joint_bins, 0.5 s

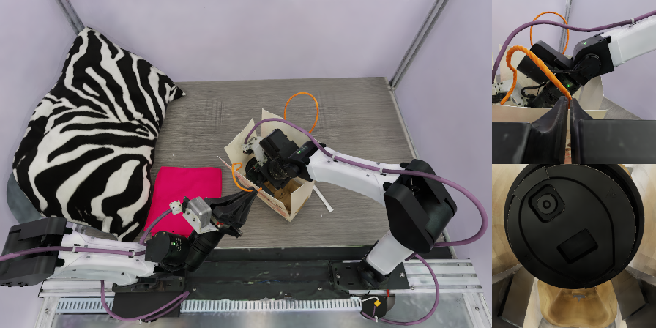R joints 43 96 63 -30 -2 -6, 265 -47 81, 31 35 -89, 76 -65 1, 82. L joints -85 61 14 77 -39 7, 135 19 301, 68 -62 39, -72 -66 21, 3. Camera -110 15 856, 50 2 -87, -1 -100 -3

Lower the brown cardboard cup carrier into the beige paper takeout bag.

129 128 129 128 131 130 252 128 127 128 124 129 127 0
